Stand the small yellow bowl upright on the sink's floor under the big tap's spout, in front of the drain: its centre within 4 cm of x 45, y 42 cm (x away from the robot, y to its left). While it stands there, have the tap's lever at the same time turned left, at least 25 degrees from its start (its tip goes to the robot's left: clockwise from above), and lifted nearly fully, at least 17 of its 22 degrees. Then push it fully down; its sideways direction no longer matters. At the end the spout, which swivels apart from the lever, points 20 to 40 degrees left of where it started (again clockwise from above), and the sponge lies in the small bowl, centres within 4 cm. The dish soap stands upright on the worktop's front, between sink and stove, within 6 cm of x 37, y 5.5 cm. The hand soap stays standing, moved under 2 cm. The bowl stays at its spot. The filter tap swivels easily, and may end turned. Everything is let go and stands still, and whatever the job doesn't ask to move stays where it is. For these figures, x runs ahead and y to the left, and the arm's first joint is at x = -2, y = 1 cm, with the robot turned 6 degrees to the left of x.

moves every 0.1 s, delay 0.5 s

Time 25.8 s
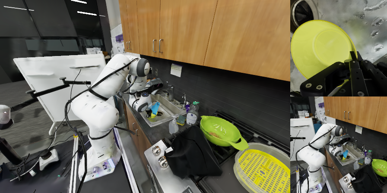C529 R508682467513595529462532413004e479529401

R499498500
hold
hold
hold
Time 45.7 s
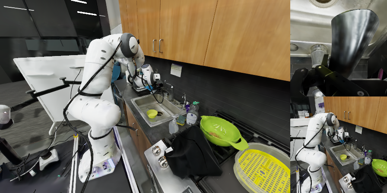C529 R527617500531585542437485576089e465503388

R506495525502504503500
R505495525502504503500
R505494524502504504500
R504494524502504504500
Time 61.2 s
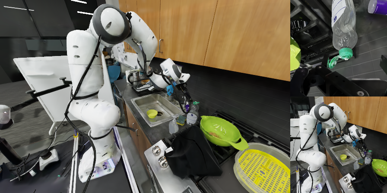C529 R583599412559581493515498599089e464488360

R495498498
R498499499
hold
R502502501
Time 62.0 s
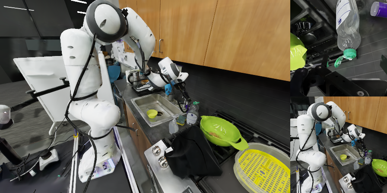C529 R579597410558581492515499599089e462487356

R520528499
R527533501
R531532503
R529525504
R529523504
R527520504
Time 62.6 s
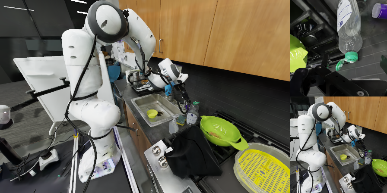C529 R579600409557581491515500599089e463487358

R524515504
R523514504
R522512504
R521511505
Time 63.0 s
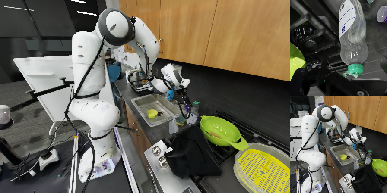C529 R583608408557582490515501599089e467491364

R518510505
R517510505
R517510505
R517509505
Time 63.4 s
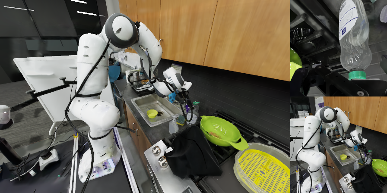C529 R587613408557581490515502599089e471494368

R516508504
R515507505
R514506505503499499460
R513504505503499499460
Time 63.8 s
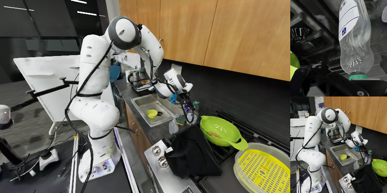C529 R589615408558581490515502599089e472496370

R512504505502499499460
R512503504502500499460
R511502504502500499460
R510503503502500500460
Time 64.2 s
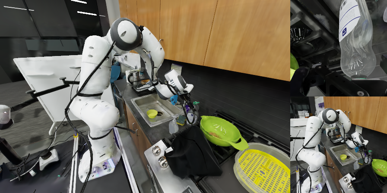C529 R590617408558581490515502599088e474497371

R507503502501499500460
R504503502500499500460
R500503501500499500460
R498504501
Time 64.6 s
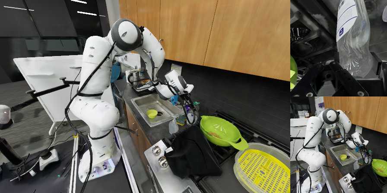C529 R591617408558581491515501599054e474497372

R497504501
R496504501
R496504501
R496504501
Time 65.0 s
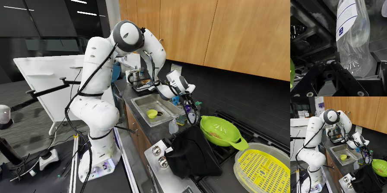C529 R594617409559580492515499599053e475499373

R495504501
R495504501
R495504501
R495504501
R495504501
R495504501
R495504501
R496504501499499501514
R498504501499499501513
R499504500499499501518
R500503500499499501511
hold
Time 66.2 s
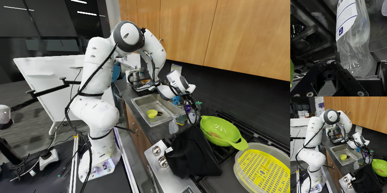C529 R595617409559580492515499599053e476499373

R501496500
R500495500
R499495500
R498495500
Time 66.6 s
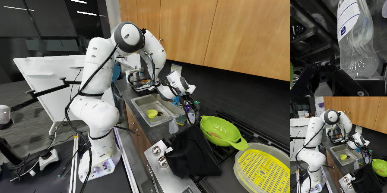C529 R594618409559581492515499599069e476499374

R497496500
R497496499
R497496499
R497497498
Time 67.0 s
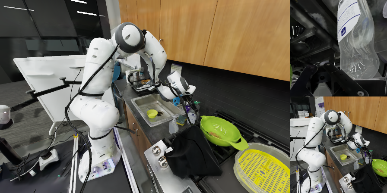C529 R595619409559581492514500599070e476500375

R497498498
R496499497
R496501497
R496501497
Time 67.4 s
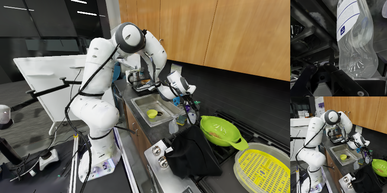C529 R595619409559581492514500599070e477500374

R497501498
R498501499
hold
hold
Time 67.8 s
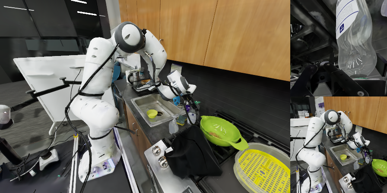C529 R596617409559580493514499599070e476500374

hold
hold
R500500500500500500460
R500500500500500500460
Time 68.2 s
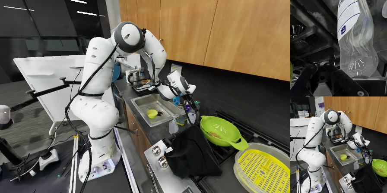C529 R595618409558581492514500599070e476499373

R500500500500500500460
R500500500500500500460
R500500500500500500460
R500500500500500500460
R500500500500500500460
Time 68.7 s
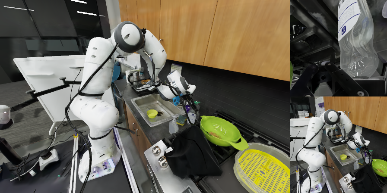C529 R595618409558581492514500599062e476499373

hold
hold
hold
hold
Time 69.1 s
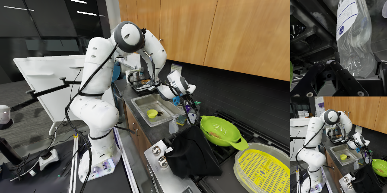C529 R595618409558581492514500599054e476499373

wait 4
R500490500
R500480500
R497469501
R494462501
R487460502
R480460501
R483472501
R487483500
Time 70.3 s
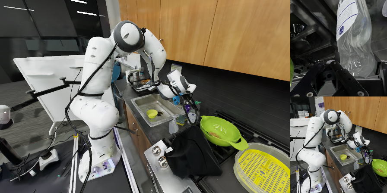C529 R595616409558581492514500599054e475498372

R493493499
R498498499
hold
R502498501
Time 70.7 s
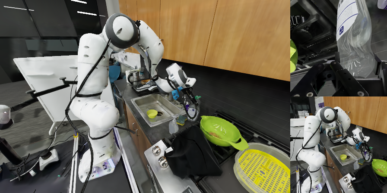C529 R592605409558581491514500599054e471493367

R502498501
R502497501
R502498501
R502498501
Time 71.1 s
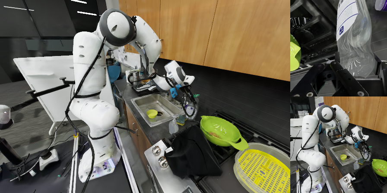C529 R589602409558581492514500599054e468491363

R502498501
R502498501
R502498501
R502499501
R502499500
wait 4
R487501505500503500490
R473501510500505500490
R460500515501507500490
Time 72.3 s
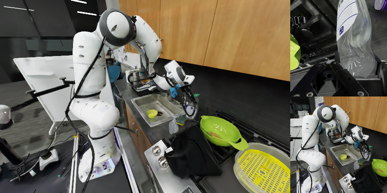C529 R590602410558581492514500599054e468491363

R450500516502508500490
R446500513502509501490
R444501510502509501490
R444501506502509501490
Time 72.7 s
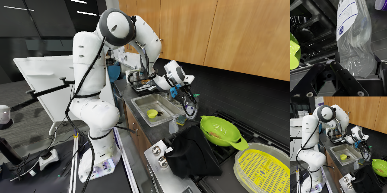C529 R589602410558581491514501599054e467491363

R443502503502510501490
R443502501502510501490
R443503496502510501490
R443503491503510501490
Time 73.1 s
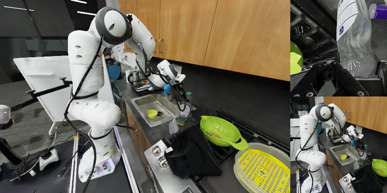C529 R577601416558580486521501598054e463489362

R443504487503511501490
R443504483503511501490
R444504481502511501490
R444504480502511502490
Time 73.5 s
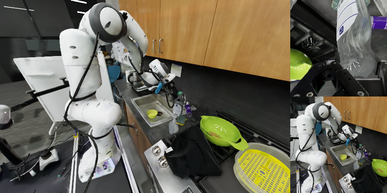C529 R563601419557580481530501595054e458486359

R445506477502511502490
R444507475503512502490
R444509474503513503490
R450512466503513503490
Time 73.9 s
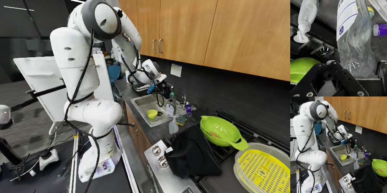C529 R548602417555580476539501592054e454484353

R457514460503513504490
R467514462503511504490
R477516459503510504490
R486516458504509504490
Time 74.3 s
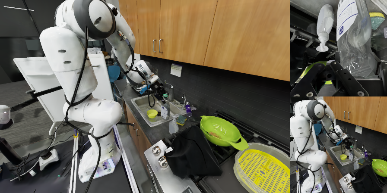C529 R535602412554579470548500588054e450483346

R492516459503508503490
R495520466503506503490
R496522476504503502490
R495524485504502502490
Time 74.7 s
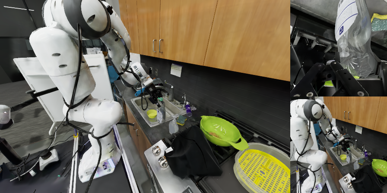C529 R526604403551578465557500582054e448482340

R494524492504501502490e500500506
R495523496504501502490
R496522499504501502490
R496521500503501501490
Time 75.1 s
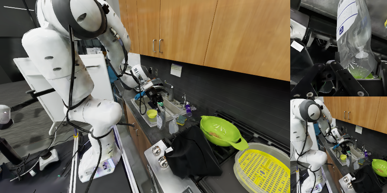C529 R526607391547579461562501578054e447482335

R496521501503501501490
R495521502
R495521502502500502490
R496519502502500502490
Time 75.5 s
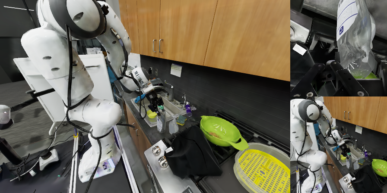C529 R525611388547579461563501578054e447482335

R496516501503501502490
R496513501503501502490
R497511501503501501490
R496510502503501501490
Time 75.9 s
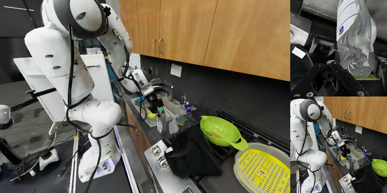C529 R525614388547579462563500578054e448482338

R496510502503501501490
R496509501
R497507500
R498503500
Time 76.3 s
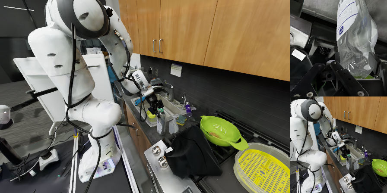C529 R525616388547579461563501578053e449482340

R499502500
R498502500
R498502500500500501535
R498502500500500501535
